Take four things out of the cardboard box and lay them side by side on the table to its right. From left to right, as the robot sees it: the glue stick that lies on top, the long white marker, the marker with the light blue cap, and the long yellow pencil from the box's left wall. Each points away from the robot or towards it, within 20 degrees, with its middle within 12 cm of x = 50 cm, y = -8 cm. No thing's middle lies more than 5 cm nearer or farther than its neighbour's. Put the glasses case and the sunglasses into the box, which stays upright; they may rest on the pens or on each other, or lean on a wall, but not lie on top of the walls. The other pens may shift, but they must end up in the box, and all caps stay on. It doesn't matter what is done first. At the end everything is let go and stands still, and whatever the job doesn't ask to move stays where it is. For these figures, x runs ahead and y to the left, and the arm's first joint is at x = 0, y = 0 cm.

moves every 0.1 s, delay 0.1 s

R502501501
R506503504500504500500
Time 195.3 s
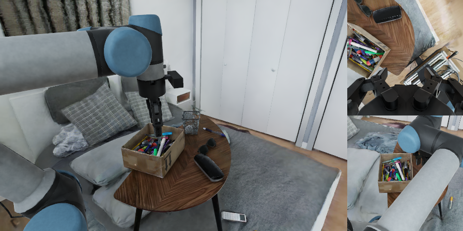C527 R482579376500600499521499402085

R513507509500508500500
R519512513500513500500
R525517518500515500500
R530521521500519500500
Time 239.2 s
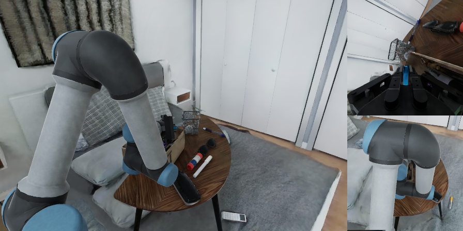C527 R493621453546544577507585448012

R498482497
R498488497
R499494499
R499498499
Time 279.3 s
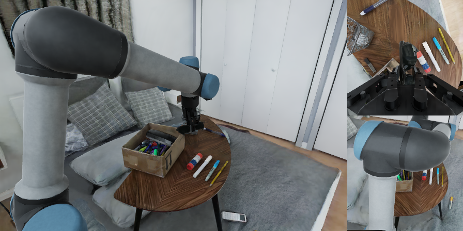C527 R511616440500600500537500407030

R464499492500515500490
R457499489500519500490
R450499486500522500490
R447500483500523500490
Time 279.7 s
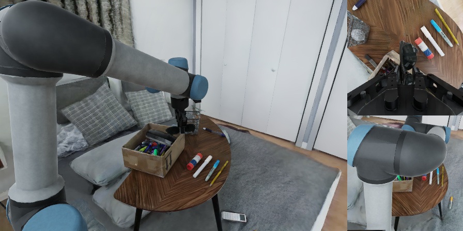C527 R497616437500600500516500401030

R447501481500523500490
R450502480500522500490
R454503481500521500490
R461503482500518500490
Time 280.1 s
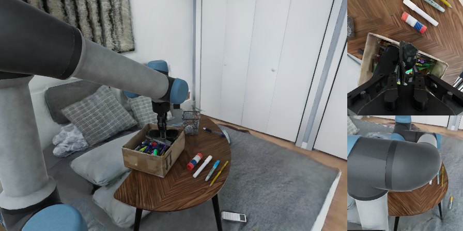C527 R478617430500600499488499401030

R470503486501514500490
R481502491501509500490
R491501496500504500490
R497500499
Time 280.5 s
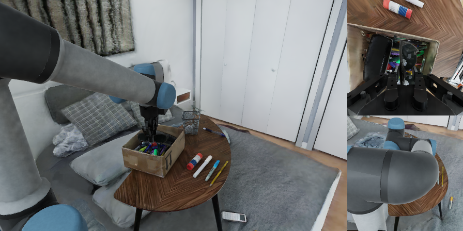C527 R470618426500600500474500403030

hold
hold
hold
R500505501
R500510501
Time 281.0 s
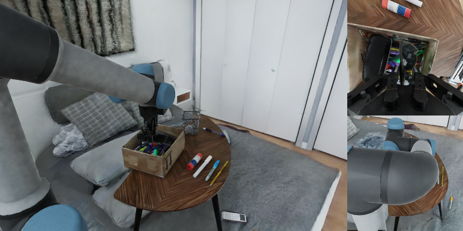C527 R470618426500600500475500403030

R500514500
R500514500
R500514499
R500514500
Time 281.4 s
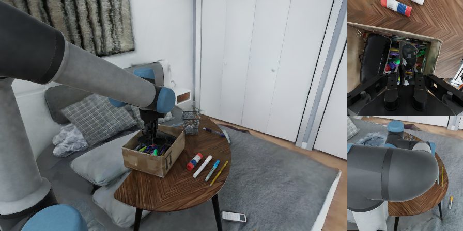C527 R470622426500600500475500403030

R500514499
R500514500
R500514499
R500515499
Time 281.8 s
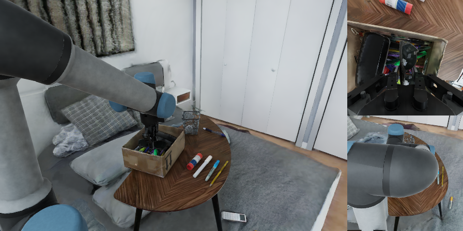C527 R470627426500600500475500403030

R500515499
R500514499
R500510499
R500507499
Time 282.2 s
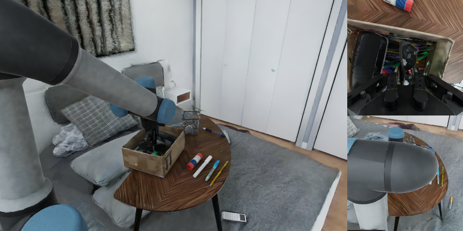C527 R470631426500600500475500403030

R500505499
R500505499
R500505499
R500505500500500500515
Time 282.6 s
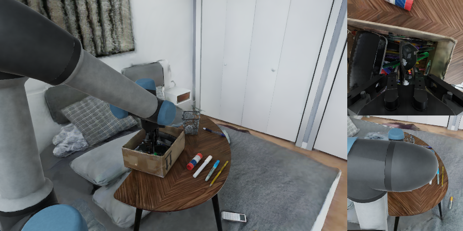C527 R470632426500600500475500403030

R500504500500500500515
R500503499500500500515
R500502499500500501508
R500500499
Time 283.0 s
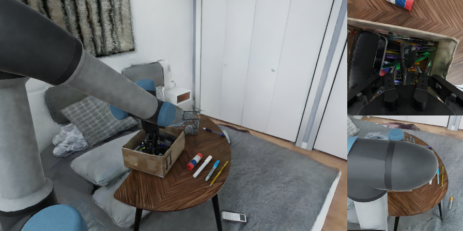C527 R470633426500600500475500403044

R500496500
R501492500
R501489500
R501487500
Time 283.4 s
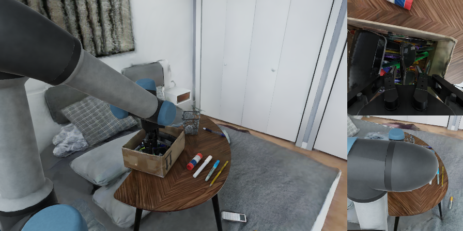C527 R470631426499600500475500403044

R501486500
R502486501
R502486501
R502490501
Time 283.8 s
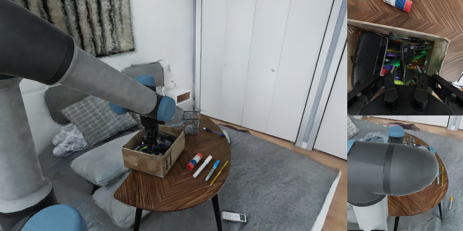C527 R470627426499600500475500403044

R501494501
R501498501
R501498501
R502498501
R501498501
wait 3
R501486501
R502455502
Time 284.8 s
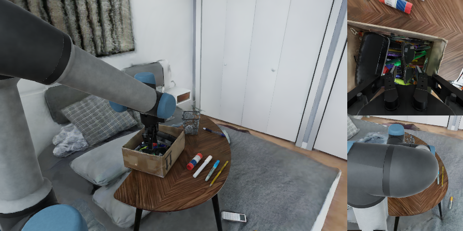C527 R470625426499600500475500403044

R501427501
R500430499
R499462498
R500490499
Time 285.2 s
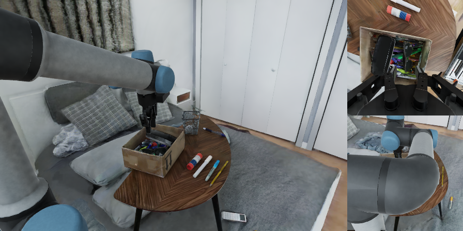C527 R470603426500600500475500403044

hold
hold
hold
hold
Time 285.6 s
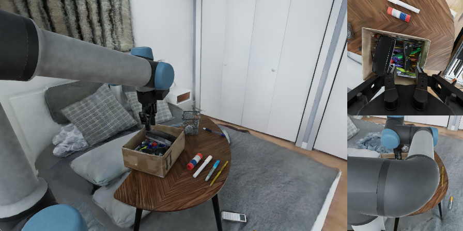C527 R470603426500600500475500403044

hold
hold
hold
hold
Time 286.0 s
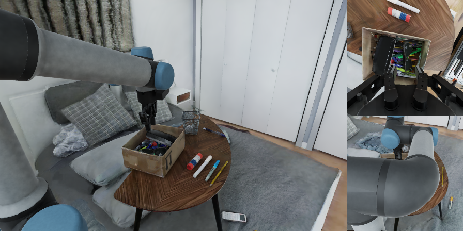C527 R470603426500600500475500403044

hold
hold
hold
hold
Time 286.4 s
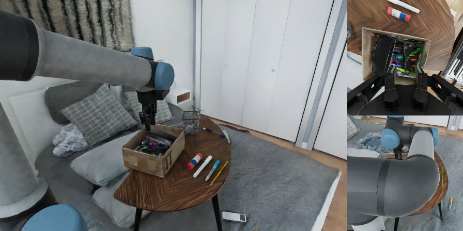C527 R470603426500600500475500403044

done
